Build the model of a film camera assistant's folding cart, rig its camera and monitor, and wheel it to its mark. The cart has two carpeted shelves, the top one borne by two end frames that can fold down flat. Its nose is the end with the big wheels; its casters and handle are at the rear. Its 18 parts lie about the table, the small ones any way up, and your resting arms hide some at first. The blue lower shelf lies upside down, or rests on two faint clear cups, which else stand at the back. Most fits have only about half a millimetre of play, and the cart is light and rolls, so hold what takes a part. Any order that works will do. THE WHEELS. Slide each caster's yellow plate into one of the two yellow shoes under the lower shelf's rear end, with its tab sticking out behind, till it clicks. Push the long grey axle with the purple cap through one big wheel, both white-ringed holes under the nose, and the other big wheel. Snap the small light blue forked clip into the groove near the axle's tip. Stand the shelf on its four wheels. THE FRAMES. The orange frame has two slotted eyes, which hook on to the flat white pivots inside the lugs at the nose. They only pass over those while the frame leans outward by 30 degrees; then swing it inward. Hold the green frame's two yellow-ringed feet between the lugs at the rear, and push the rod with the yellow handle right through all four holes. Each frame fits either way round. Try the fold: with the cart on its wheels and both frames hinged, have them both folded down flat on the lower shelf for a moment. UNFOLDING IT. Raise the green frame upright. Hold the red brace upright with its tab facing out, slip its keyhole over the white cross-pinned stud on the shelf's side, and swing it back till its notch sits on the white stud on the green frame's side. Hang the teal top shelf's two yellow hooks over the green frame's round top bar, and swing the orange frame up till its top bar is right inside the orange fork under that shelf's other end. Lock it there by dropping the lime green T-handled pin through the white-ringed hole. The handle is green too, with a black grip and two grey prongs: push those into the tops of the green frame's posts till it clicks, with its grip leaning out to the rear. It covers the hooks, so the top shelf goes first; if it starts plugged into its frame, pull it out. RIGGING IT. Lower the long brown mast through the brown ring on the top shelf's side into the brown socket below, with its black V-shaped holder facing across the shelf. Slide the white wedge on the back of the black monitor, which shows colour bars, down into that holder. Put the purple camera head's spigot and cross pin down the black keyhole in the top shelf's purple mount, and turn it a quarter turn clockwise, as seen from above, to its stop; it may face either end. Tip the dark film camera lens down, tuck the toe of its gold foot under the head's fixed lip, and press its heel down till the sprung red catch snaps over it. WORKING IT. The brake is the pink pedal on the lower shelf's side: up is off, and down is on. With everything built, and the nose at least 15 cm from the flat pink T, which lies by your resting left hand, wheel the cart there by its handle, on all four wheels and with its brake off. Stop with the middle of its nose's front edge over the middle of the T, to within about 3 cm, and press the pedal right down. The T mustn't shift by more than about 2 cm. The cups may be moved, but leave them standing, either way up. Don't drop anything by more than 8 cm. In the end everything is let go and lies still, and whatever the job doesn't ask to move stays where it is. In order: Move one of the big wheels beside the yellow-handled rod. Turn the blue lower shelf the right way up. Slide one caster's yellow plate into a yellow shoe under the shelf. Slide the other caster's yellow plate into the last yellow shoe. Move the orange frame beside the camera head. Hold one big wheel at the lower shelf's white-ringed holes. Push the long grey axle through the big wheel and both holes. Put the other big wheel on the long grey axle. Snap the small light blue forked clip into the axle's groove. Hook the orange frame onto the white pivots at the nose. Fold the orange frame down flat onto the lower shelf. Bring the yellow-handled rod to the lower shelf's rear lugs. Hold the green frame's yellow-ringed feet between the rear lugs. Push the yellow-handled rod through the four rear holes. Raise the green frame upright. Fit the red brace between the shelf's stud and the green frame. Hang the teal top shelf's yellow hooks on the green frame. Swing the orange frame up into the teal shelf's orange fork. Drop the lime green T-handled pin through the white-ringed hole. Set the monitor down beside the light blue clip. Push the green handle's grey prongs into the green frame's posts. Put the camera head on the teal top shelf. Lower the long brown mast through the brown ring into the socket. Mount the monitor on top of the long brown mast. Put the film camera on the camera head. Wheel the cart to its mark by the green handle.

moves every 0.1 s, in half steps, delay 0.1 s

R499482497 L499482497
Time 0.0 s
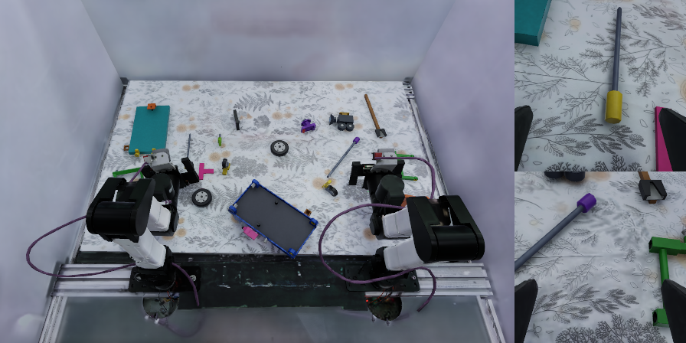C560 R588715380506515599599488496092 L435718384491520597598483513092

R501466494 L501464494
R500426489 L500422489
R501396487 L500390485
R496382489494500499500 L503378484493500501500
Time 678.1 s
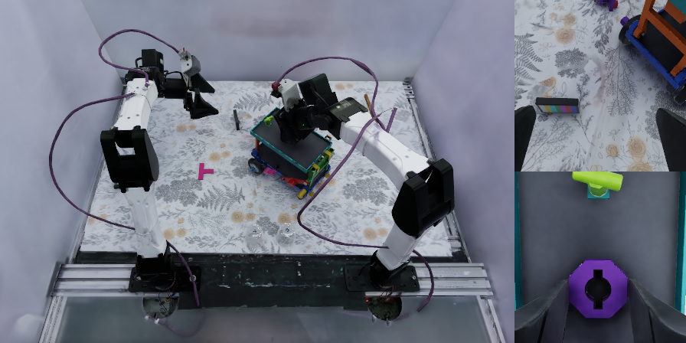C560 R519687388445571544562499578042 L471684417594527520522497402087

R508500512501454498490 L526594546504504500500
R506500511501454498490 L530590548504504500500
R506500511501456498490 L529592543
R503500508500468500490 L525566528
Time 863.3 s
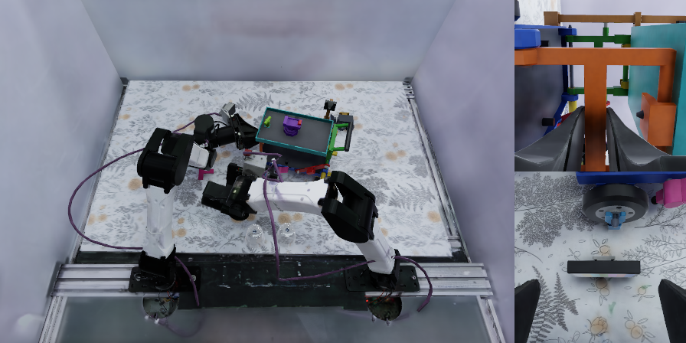C560 R497714363522549584596503473087 L508702402595501532501400501014

R509550493495500491500
R509540493495500491500
R511534494495500491500
R512532492495500491500
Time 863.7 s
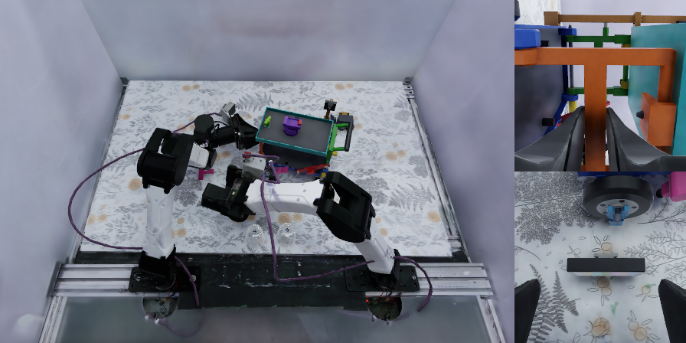C560 R496717363522549584596503473087 L508702402595501531501400501014

R512530492495500491500
R514532493495500491500
R513528495495500491500
R511522496496500494500
R505510498
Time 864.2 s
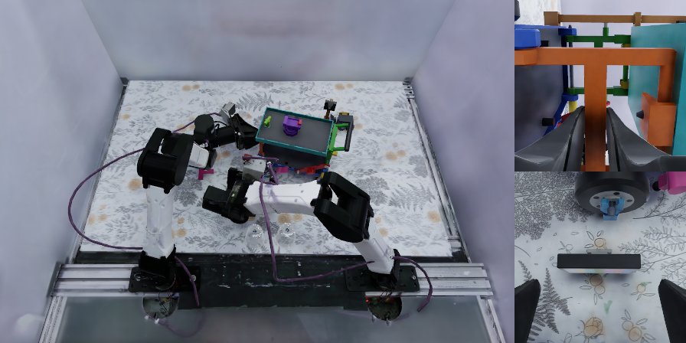C560 R498720362524550583596499473087 L508702402595501531501400501014

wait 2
R499496502
R499496502
R499494502
R499496502
R500496500
R500496500
R500496500
R500496500
R500506511
R500518520
R501518518
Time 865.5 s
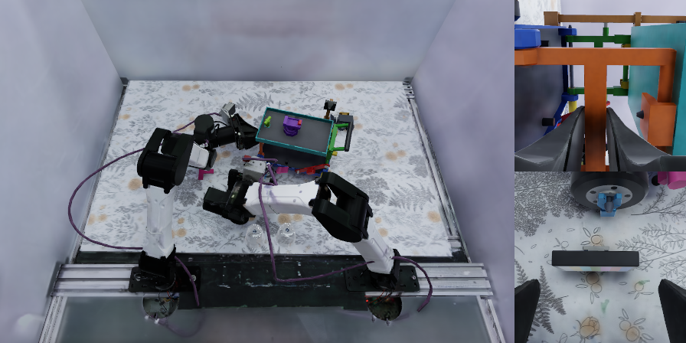C560 R497721362523550583596500473087 L508702402595501531501400501014

R504524521
R505526524
R507528525
R507530525
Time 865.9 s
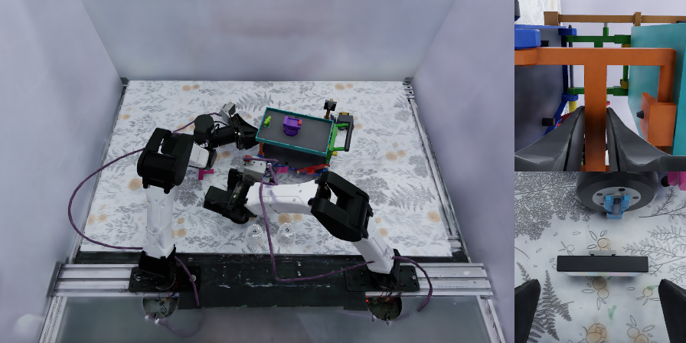C560 R497723364522550584596502473087 L508702402595501531501400501014

R507528518498500495500
R506528516496500494500
R508526517496500494500
R510528517496500494500
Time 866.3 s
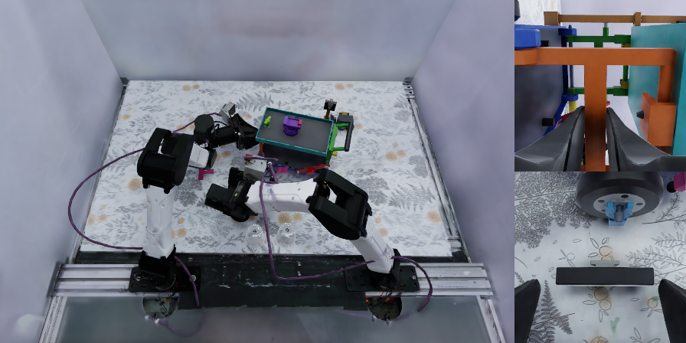C560 R497725366522550583596502473087 L508702402595501531501400501014

R510526517498500495500
R509524515498498495500
R507520509498498495500
R505516509498498495500
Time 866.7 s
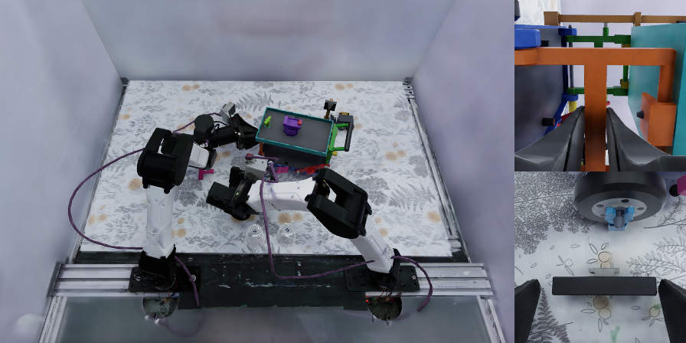C560 R498727367522550583596502473087 L508702402595501531501400501014

R506514507498500495500
R506512507498500495500
R507512505498500495500
R505508504
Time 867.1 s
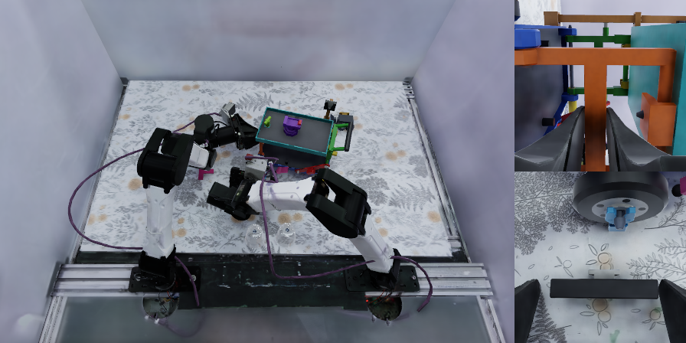C560 R498728368523550583596501473087 L508702402595501531501400501014

R501504503
hold
hold
hold
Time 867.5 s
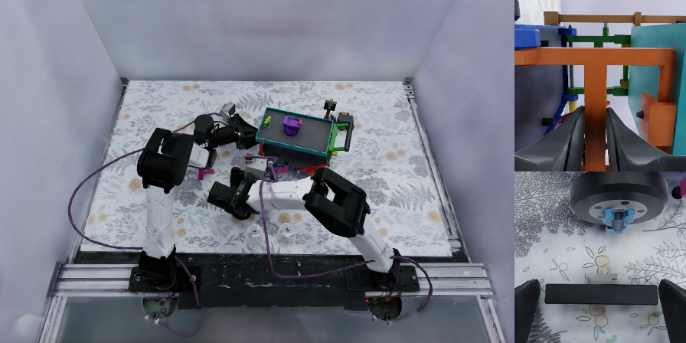C560 R498729368523551583596500473087 L508702402595501531501400501014

R500500500500500500460
R500498500500500500460
R500498500500500500460
R500498500500500500460
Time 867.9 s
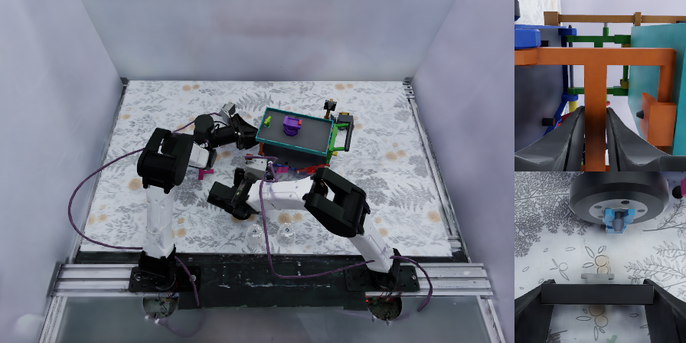C560 R498729368523551583596500473063 L508702402595501531501400501014

R500498500500500500460
R500498500500500500460
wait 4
R500480496
R501462492
R501426487
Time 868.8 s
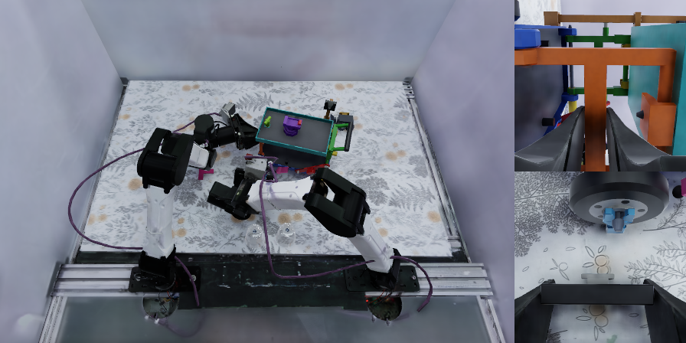C560 R499729368524551583596499473064 L508702402595501531501400501014

R503390484
R505348485502500505490
R510320482504502511490
R509356484505502509490
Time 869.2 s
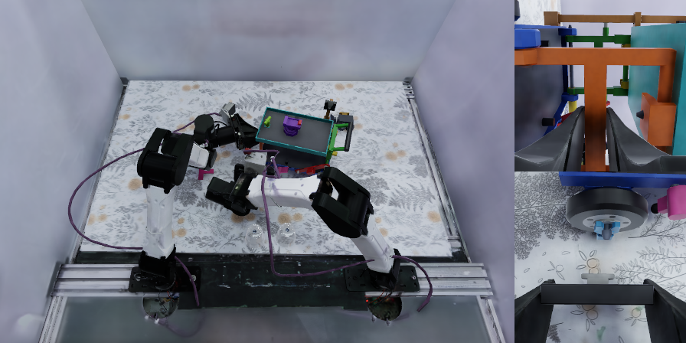C560 R500715368525551582596497473064 L508702402595501531501400501014

R521362483502500505490
R534370482
R551356487
R564336497
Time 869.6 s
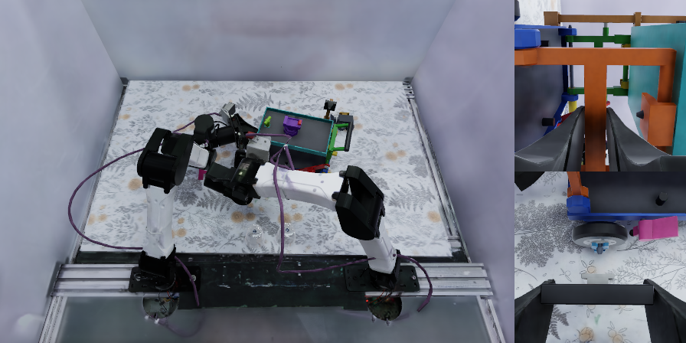C560 R502699366524551582596498473064 L508702402595501531501400501014

R557370499
R574380510
R585394515501500498490
R600392526
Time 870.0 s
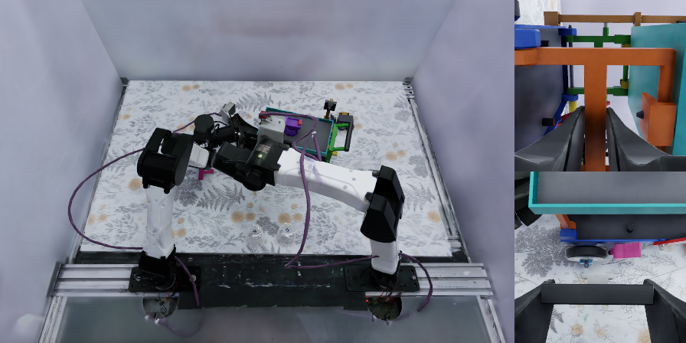C560 R511682368524551583596500472064 L508702402595501531501400501014

R613382531
R605394535
R589412536504496502490
R564438534503494499490
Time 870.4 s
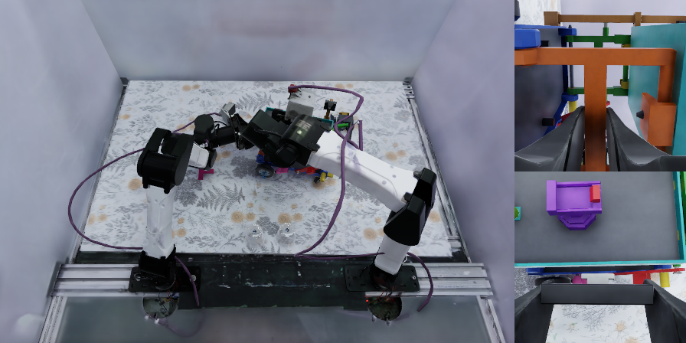C560 R529666374527550582595499469064 L508702402595501531501400501014

R552460542503492499490
R549470552502492501490
R543472547503492503490
R540472554506492507490
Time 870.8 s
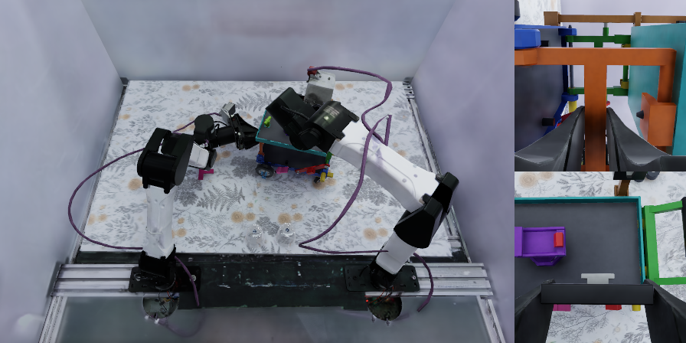C560 R539663382529551581595496469064 L508702402595501531501400501014

R532478557508490508490
R520484550508492508490
R517486551508492508490
R511484546509492508490
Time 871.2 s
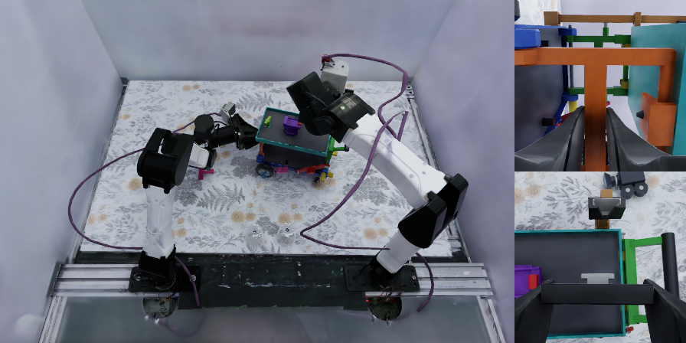C560 R546663389529552581595495469064 L508702402595501531501400501014

R509486545508492508490
R509490541508494508490
R502488531508494508490
R496490529508494508490
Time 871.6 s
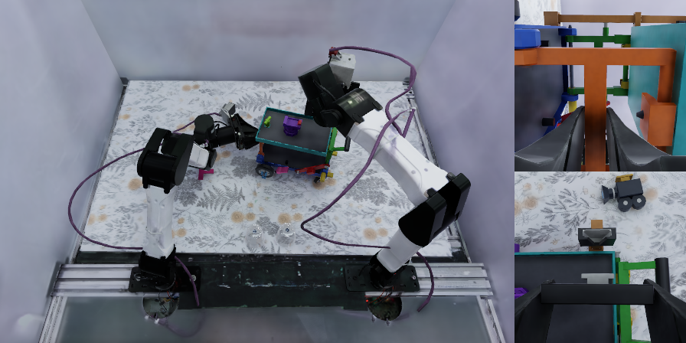C560 R550663394527551581595496470064 L508702402595501531501400501014

R493494525506494507490
R495494526507494505490
R497496527507496505490
R497498527507496505490
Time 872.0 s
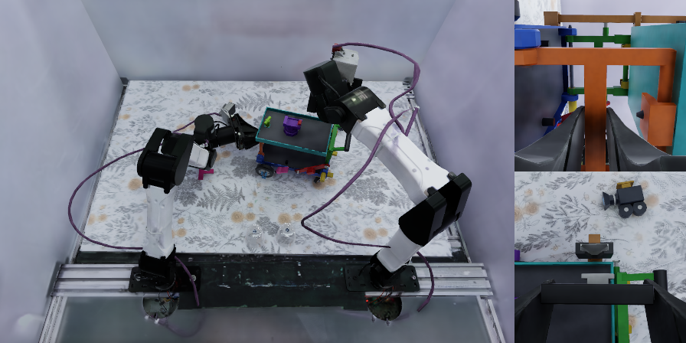C560 R551663397526551582596497471064 L508702402595501531501400501014

R497498527507496505490
R494498524506496507490
R490496518506496507490
R487496514506496507490
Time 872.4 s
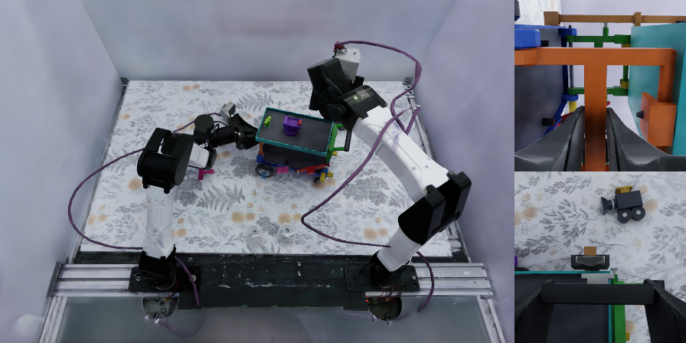C560 R552663399526551582596497472064 L508702402595501531501400501014

R486494512507498505490
R488494512507498505490
R489494510507498505490
R490494509505498504490
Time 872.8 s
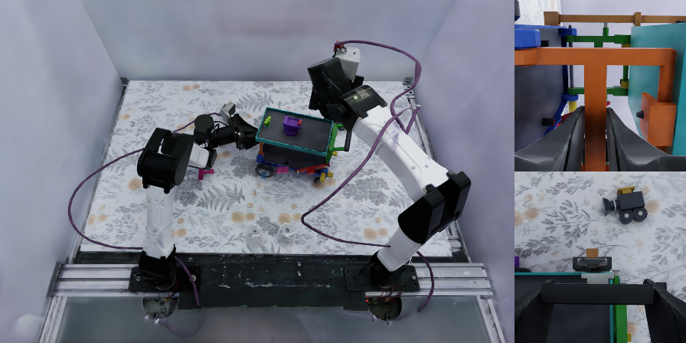C560 R551663399525551582596498472064 L508702402595501531501400501014

R491496505
R494496504
R497498503
hold
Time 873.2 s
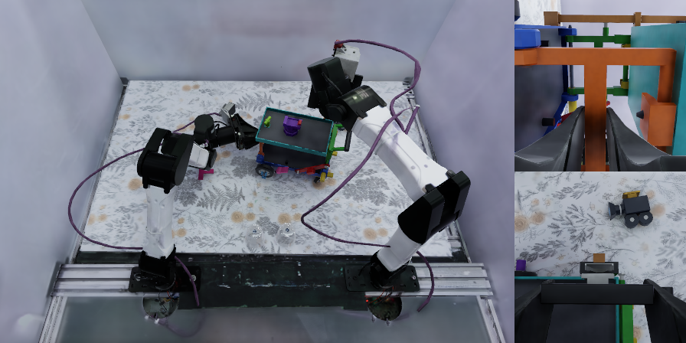C560 R551663400524550583596500473064 L508702402595501531501400501014

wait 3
R503500503
R505502509
R507502509
R507502509
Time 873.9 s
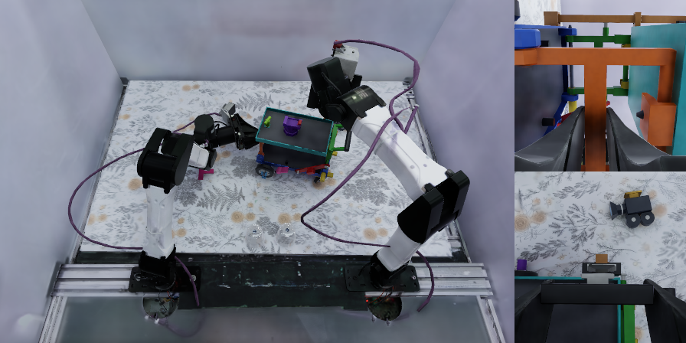C560 R550663401524550583596499473064 L508702402595501531501400501014

R506500507
R503500503
hold
hold
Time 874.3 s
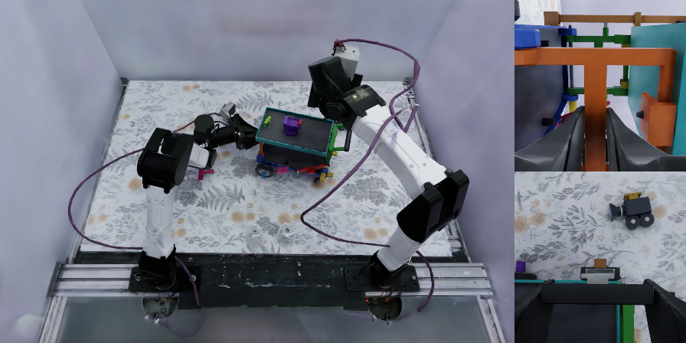C560 R551663402524550583596500473064 L508702402595501531501400501014

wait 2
R504506502
R502512501
R502518501
R503522499
R503514499
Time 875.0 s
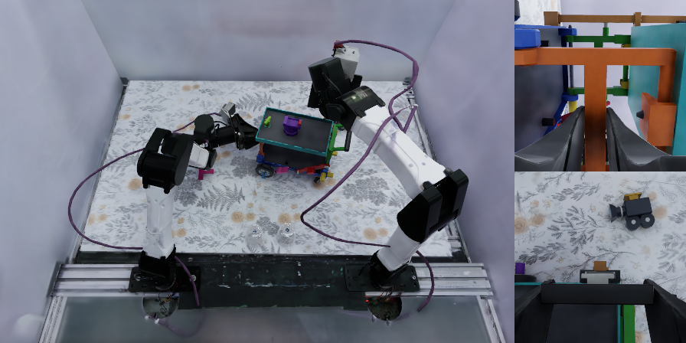C560 R551666402524550583596499473064 L508702402595501531501400501014

R504506502
R503500503
R506498507
R505500509
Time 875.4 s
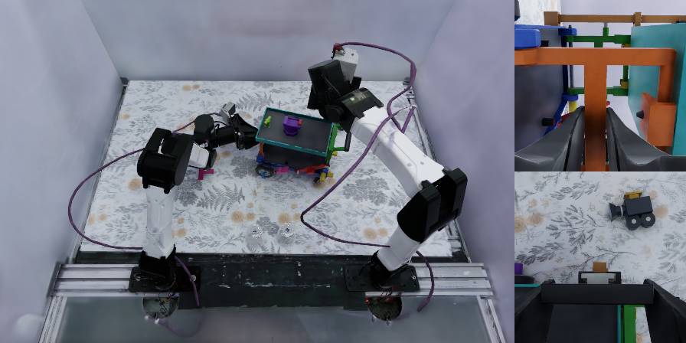C560 R551667403524550583596500473064 L508702402595501531501400501014

R504500506
R504500506
R503500503
R502500505
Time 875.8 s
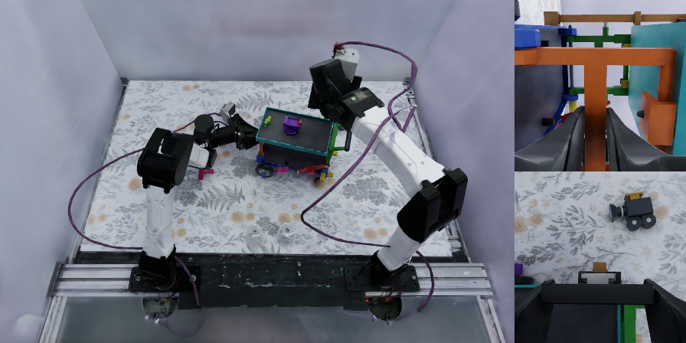C560 R552667403523550583596500473064 L508702402595501532501400501014

R503500503
R503500503
R503498503
R503498503
R503498503
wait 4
R502506501
R500512500
R500518500
R501524498
R502518496
R502514496
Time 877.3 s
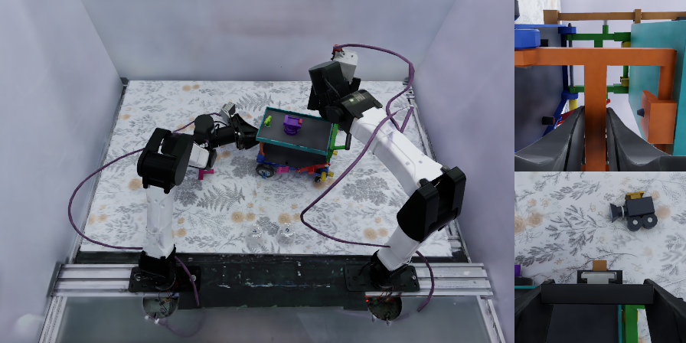C560 R552670404523551583596499473064 L508702402595501531501400501014

R500510496
R500510496
R501510494
R501510494
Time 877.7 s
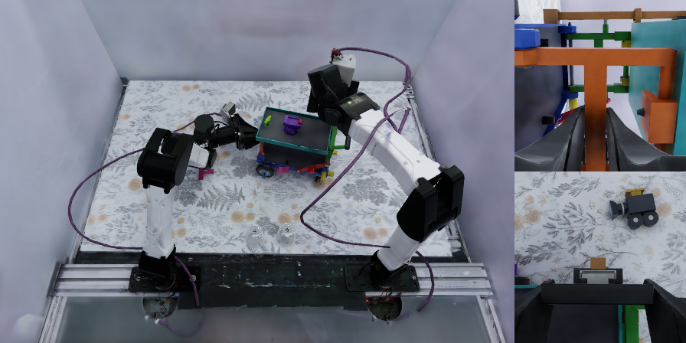C560 R551672404523551583596499473064 L508702402595501531501400501014

R501510492
R502508490
R503508488
R503508488
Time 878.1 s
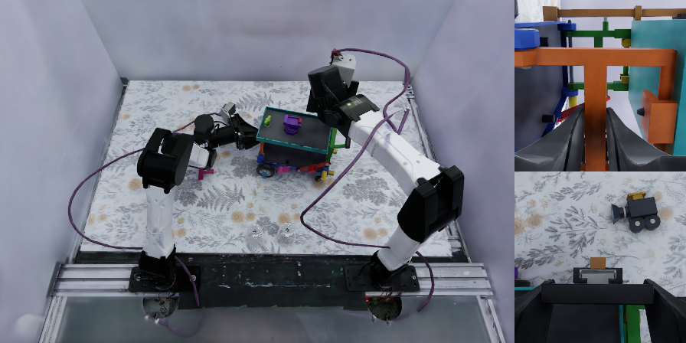C560 R551672405523549584596500473064 L508702402595501531501400501014

R503508488
R503508488
R503508488
R502508490
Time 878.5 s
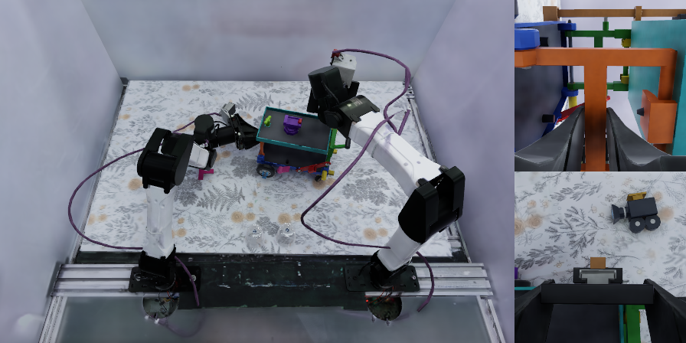C560 R552672404523549584596500473064 L508702402595501531501400501014

R501508492
R501508492
R501508492
R501508492
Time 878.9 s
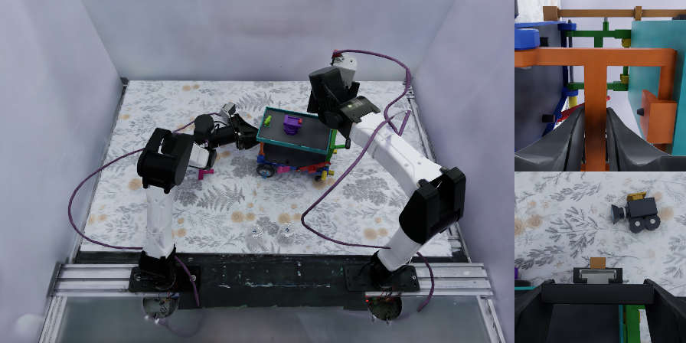C560 R552672404523549584596501473064 L508702402595501531501400501014

R501508494
R501508494
R501508494
R502508494
R502508494
R504508495
R502508494
R502506494
R502506496
R502506496
R503504499
R501504498
R501504498
R501504498
R501504498
R501504498
R501504498
R501504498
R501504498
R501504498
R501504498498500499514
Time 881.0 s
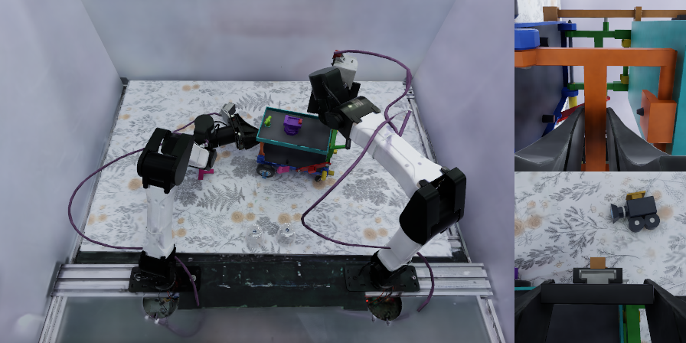C560 R552672404524549584596501472064 L508702402595501531501400501014

R501504498498500499514
R501504498498500499513
R493488510507500503500
R493478517511500505500
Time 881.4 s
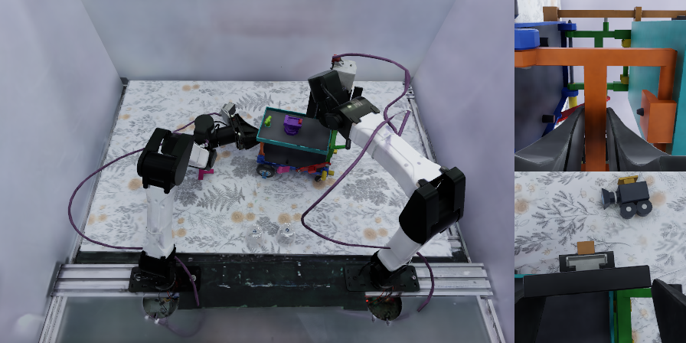C560 R553675401525553581596497472077 L508702402595501531501400501014

R493478517511500505500
R493480517511500505500
R489480504511500505500
R487480494511500505500
R486482483511500505500
R483480473509498504500
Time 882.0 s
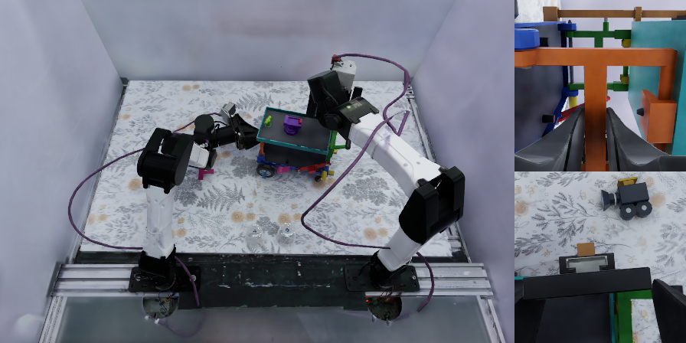C560 R553677401526553581596495472077 L508702402595501531501400501014

R482472471510498507500
R488464477513500510500
R492466479511502509500
R492472477509502508500
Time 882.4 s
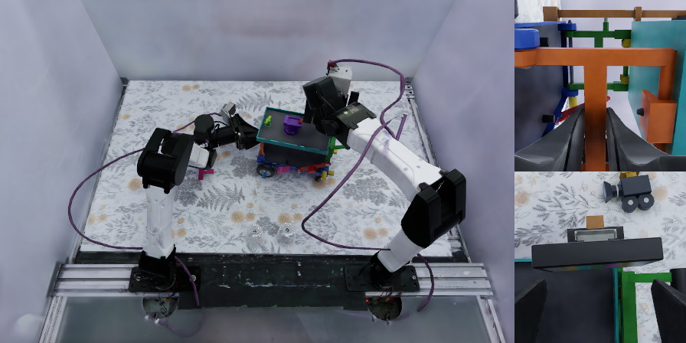C560 R551676398525552582596496473077 L508702402595501531501400501014

R491476476508502508500
R490478474506500507500
R492478473506500507500
R496478479507500505500
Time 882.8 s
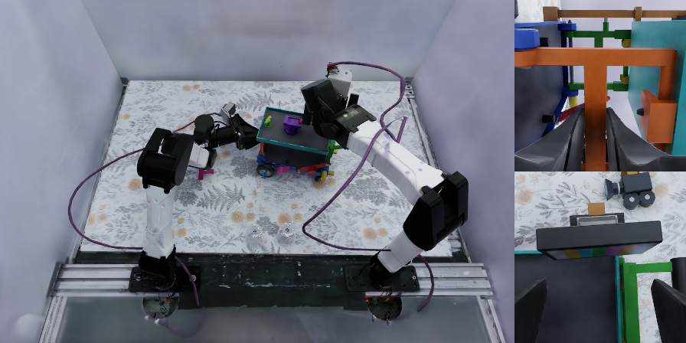C560 R550676396525552582596496473077 L508702402595501531501400501014

R498478484507500505500
R498478488507500505500
R498480490506500507500
R498480490506500507500
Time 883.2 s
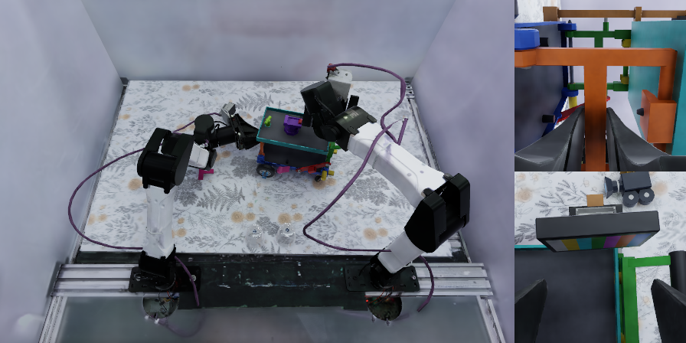C560 R550676395525551582596496473077 L508702402595501531501400501014

R498480490506500507500
R497480492507500505500
R496486494
R498496499
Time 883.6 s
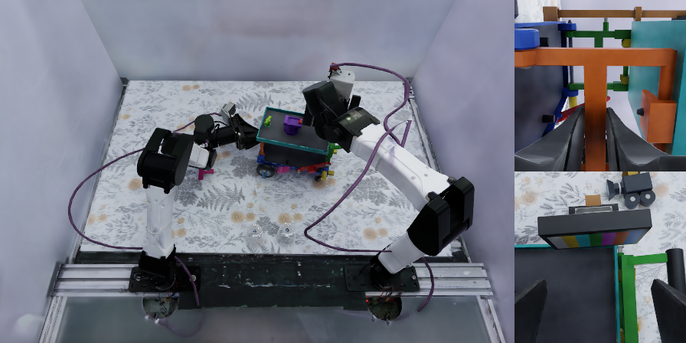C560 R550673394524549584596500473077 L508702402595501531501400501014

hold
R499504502
R499504502
R499504502
R499504502
R499504502
R499504502
R499502502
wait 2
R511490496500498500500
R524480491500496500500
R551458478502490501500
R576436465502484501500
R595432467504478502500
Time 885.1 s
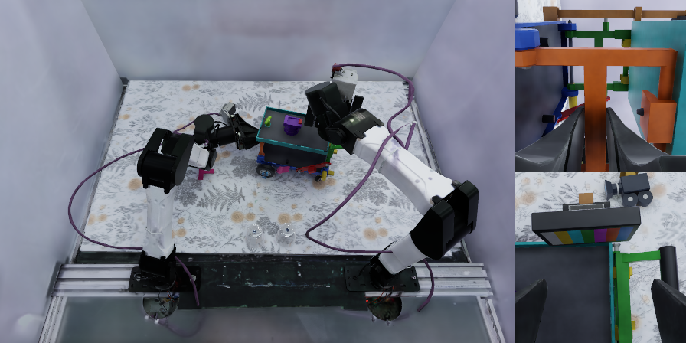C560 R555670392523549584596500473077 L508702402595501531501400501014

R594442473504474500500
R581470483502468496500
R569496502500462496500
R563504516502458496500
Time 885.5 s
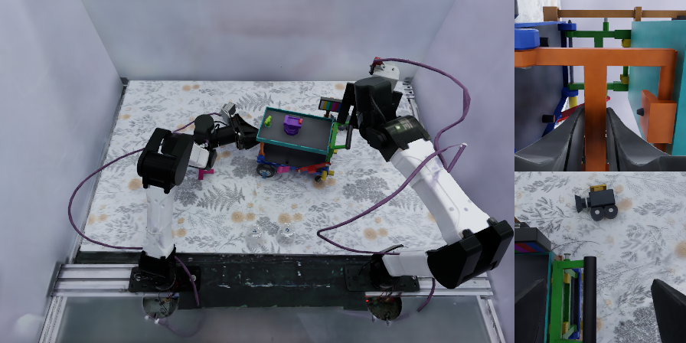C560 R572663388519548586597501478077 L508702402595501531501400501014

R560502522507454499500
R553502528512452498500
R547502531516450498500
R541504535518450499500
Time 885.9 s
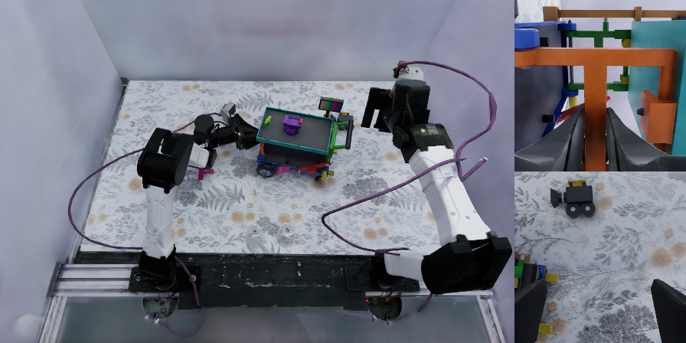C560 R587669390510550586599501488077 L508702402595501531501400501014

R530516541518452499500
R520530546518456499500
R512544549517458496500
R503554549516464498500
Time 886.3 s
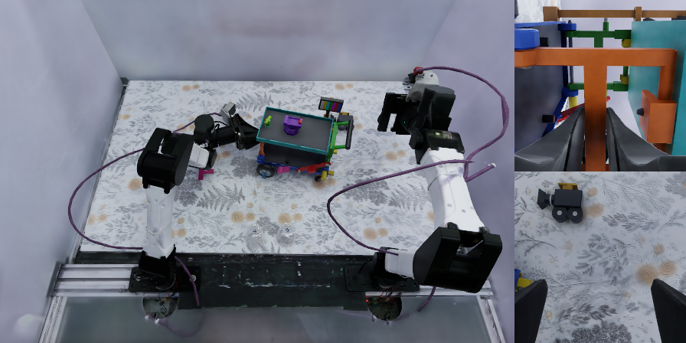C560 R595678394499549587600503500077 L508702402595501531501400501014

R494550550517468496500
R492546549519474497500
R487548549519478495500
R487550551519482495500
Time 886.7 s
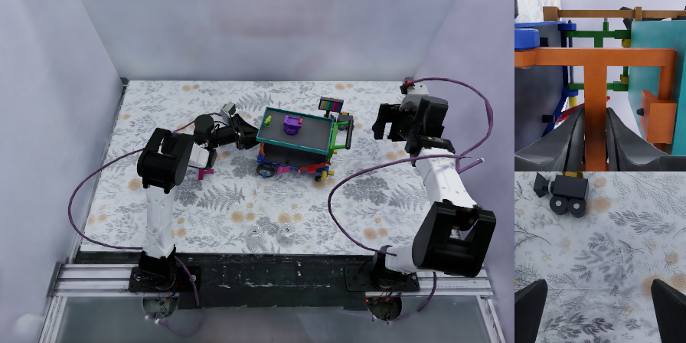C560 R595691398491549587600504509077 L508702402595501531501400501014

R485546550519484495500
R481544555519486497500
R471540557520486498500
R467534556520486498500
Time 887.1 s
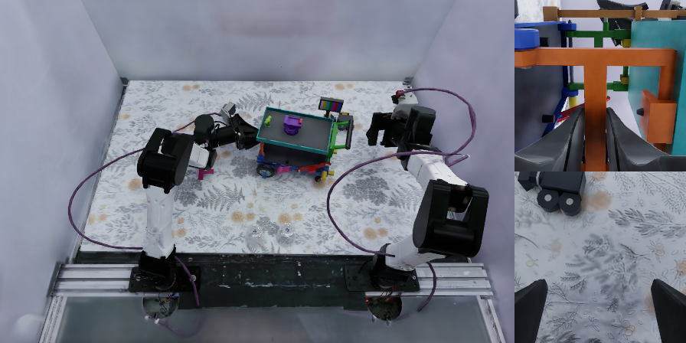C560 R594704403489549587599503511077 L508702402595501531501400501014

R464534558519490497500
R462532562519492497500
R461522559518494499500
R462516558515494500500
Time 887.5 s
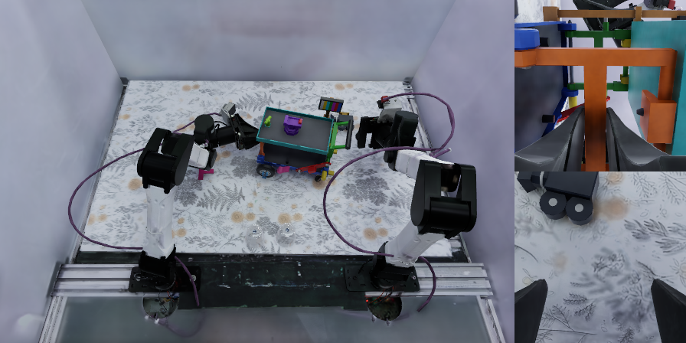C560 R589716410486548587599502515077 L508702402595501531501400501014

R466504553517496501500
R471494553517498501500
R473486552516498503500
R476476551516496503500
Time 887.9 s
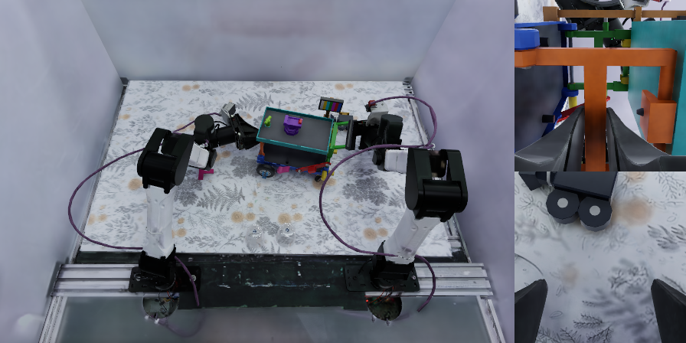C560 R584723413486549586599501515077 L508702402595501531501400501014

R480468550518496503500
R482466547519496502500
R482470542516496503500
R480472541516496503500
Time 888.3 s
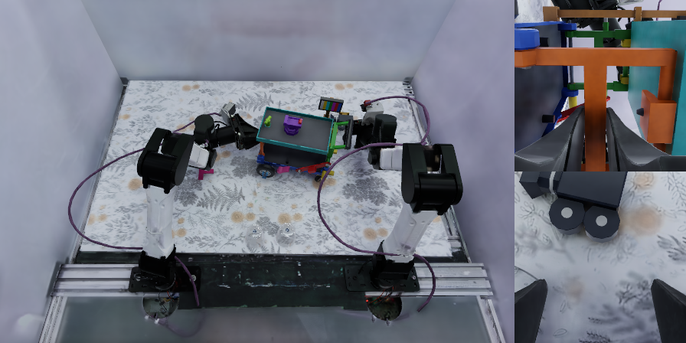C560 R583725416487548587599501514077 L508702402595501531501400501014

R480470541516496503500
R481468540516496503500
R484466537514494502500
R488462534514494502500
